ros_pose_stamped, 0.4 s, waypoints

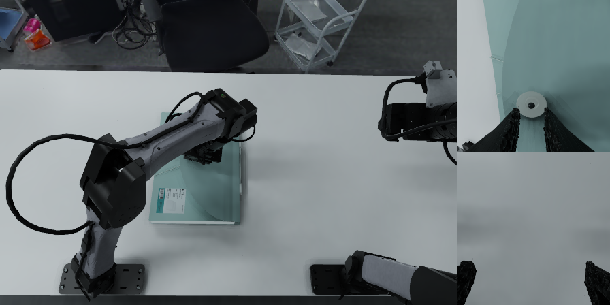R 274 -353 310, 47 0 -88, -1 -100 0, 94. L 297 102 109, 12 44 -89, -3 -89 -45, 23. Camera -33 15 809, 44 -2 -90, 0 -100 2
right_pose: {position: {x: 0.2741, y: -0.3531, z: 0.3101}, orientation: {x: 0.971, y: -0.005, z: 0.240, w: 0.000}}
right_gripper: {position: 0.0940}
left_pose: {position: {x: 0.2969, y: 0.1017, z: 0.1086}, orientation: {x: -0.972, y: 0.026, z: -0.055, w: 0.228}}
left_gripper: {position: 0.0233}

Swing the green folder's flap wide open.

left_pose: {position: {x: 0.2956, y: 0.1007, z: 0.1109}, orientation: {x: -0.973, y: 0.029, z: -0.057, w: 0.221}}
left_gripper: {position: 0.0405}
